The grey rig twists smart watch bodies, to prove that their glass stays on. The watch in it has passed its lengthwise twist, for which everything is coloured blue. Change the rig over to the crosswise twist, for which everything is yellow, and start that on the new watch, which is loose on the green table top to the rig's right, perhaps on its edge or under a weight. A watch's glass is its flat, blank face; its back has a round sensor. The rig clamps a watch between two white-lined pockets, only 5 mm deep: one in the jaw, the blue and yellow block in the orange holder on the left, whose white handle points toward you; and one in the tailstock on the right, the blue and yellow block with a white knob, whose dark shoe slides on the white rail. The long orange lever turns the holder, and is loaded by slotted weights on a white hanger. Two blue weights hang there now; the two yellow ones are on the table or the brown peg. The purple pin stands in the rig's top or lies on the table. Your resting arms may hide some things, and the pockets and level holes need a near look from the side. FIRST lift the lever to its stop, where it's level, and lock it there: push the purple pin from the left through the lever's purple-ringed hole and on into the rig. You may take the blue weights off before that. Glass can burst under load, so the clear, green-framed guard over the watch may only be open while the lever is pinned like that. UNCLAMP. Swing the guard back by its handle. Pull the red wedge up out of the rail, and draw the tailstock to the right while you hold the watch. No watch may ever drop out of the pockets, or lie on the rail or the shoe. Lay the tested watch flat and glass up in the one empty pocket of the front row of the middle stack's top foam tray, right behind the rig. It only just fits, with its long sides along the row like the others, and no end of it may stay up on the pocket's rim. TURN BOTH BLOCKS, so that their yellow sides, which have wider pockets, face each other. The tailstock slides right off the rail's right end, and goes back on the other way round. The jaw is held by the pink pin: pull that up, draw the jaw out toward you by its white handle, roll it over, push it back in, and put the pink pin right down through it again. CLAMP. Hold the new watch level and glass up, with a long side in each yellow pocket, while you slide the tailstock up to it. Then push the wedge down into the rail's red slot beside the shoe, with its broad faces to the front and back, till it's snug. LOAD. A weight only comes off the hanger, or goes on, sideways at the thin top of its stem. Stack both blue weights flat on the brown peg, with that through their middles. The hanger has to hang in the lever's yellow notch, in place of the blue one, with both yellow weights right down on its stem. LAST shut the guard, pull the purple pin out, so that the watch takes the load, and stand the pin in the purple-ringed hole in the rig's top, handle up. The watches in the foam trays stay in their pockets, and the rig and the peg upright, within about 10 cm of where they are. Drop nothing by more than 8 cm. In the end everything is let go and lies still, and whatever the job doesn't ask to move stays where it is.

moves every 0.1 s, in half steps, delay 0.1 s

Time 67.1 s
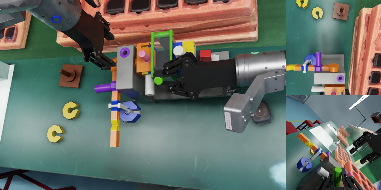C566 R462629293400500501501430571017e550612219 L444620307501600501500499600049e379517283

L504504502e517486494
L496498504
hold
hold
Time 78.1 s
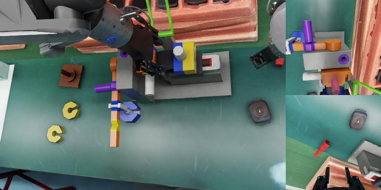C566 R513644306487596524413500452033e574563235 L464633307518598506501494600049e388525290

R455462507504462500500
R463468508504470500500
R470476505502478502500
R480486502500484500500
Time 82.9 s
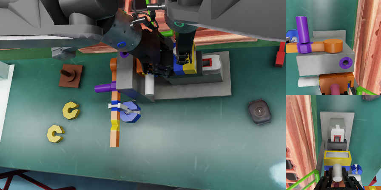C566 R474634307472596500499500400020e555542265 L466639307519598505502495600040e391529292

R532496498
R532496500
R534496500 L510500501
R532496500 L520500500
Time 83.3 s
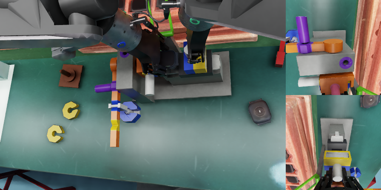C566 R481634306472596500499500400020e558541262 L466639307518598505501495600040e391529292

R532496500e512480479 L524484499
R532496498e510476479 L520468500
R536496500 L510430503
R534496500 L507396505
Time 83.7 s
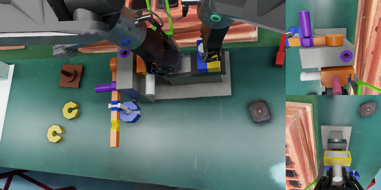C566 R488634306472596500499500400020e561539258 L468634306517598504502496600041e391526290

R532496500 L471400513
R532496500 L434420518502502498490
R532496500 L399448534500502500490
R534496500 L387464549500504498490
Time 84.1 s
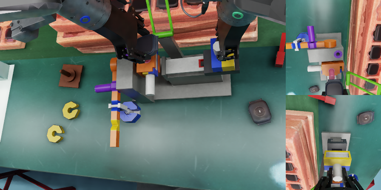C566 R495634306472596500499500400020e564539253 L456617310518598504504496600040e380517284

R538496500 L387484567498502498490
R542496499e513494474 L395492584498500500490
R538496502500510500490e513496474 L405510599498500500490e458536507
R533498506500520500490 L413522606e468554520
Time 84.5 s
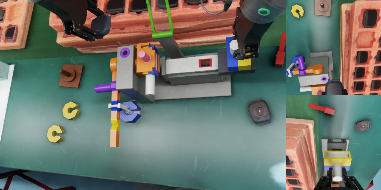C566 R503634306473596501494500400020e567540248 L431616328517599501508497600040e369519281

R523500511500544500490 L429552599496500496490
R520502514500566500490 L434572596
R504498514502562502490 L445582581498502500490e507580540
R495494513502554502490 L455578567e510582537
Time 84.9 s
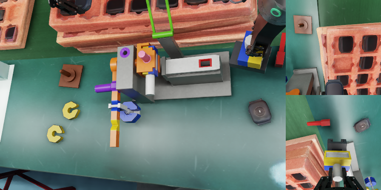C566 R508635308477596512452499412020e570544244 L418630347517598500510498600040e368531286

R493494511502550502490 L482564536
R493494511502548502490 L494550515
R493494509502548502490 L504524502
R493494509502550500490 L504508502
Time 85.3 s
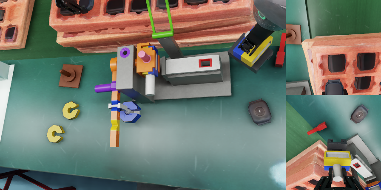C566 R507635310482596519426499433020e571548243 L416638349518598499509499600040e369538290

R495496509502552500490 L504500504
R495494511502552500490 L504500502
R495496509502568500490 L504498502e498510502
R497498506502588498490 L504498502e498512502
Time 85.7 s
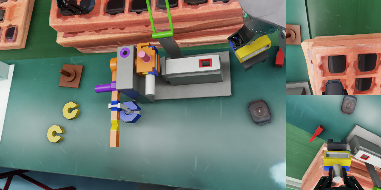C566 R507634312494596527401499483020e569547247 L416638350518598500509499600040e368539290

R498498498500594498490 L502500500
R496496498500596498490
R493498495500598498490
R487496495502596500490
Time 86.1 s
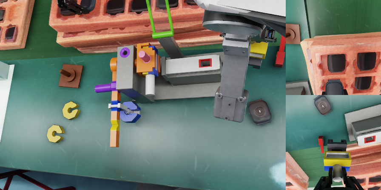C566 R507635310515596522417501555020e563545257 L416638350518598499509499600040e368539290

R487494493502598500490
R489496491500600500490
R487496493502592500490
R489496493502586500490
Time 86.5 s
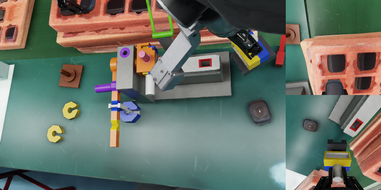C566 R506635307526596508468501595020e556545265 L416638350518598499509499600040e368540290

R492496497502562500490
R490496501502542500490
R476496501500522502490e476486519
R464496506e470482520
